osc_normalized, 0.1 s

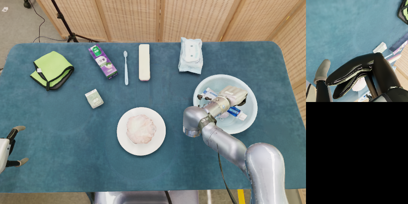R 499 -337 58, 0 0 -100, 77 -64 0, 30, tips -16 97 115, -33 123 141, -31 82 86, -44 80 72, -56 85 58. L 325 418 141, 44 -44 -78, 87 1 49, 100, tips 26 62 138, 36 149 138, 39 76 92, 48 77 72, 67 76 67. Camera 221 -25 806, 37 0 -93, 1 -100 1

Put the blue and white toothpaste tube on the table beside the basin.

[0.005, -0.007, 0.117, -0.002, -0.005, -0.002, 1.00, 0.000, 0.000, 0.000, 0.000, 0.000, 0.000, 0.000, 0.000, 0.000, 0.000, 0.000, 0.000, 0.000, 0.000, 0.000, 0.000, 0.000, 0.000, 0.000, 0.000, 0.000, -1.00, 0.000, 0.000, 0.000, 0.000, 0.000, 0.000, 0.000, 0.000, 0.000, 0.000, 0.000, 0.000, 0.000, 0.000, 0.000]
